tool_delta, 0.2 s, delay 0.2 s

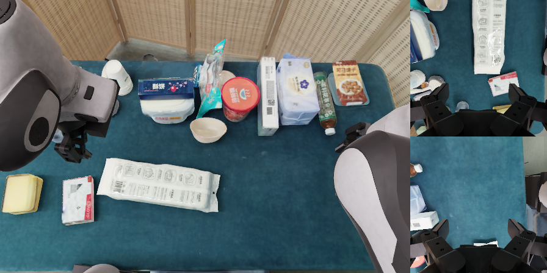R 288 543 134, -2 100 0, -17 -1 -99, 85. L -218 531 209, -2 100 1, -15 1 -99, 85. Camera 852, 2 93 36, 100 -2 0

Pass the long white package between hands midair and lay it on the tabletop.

L514505520500500477485
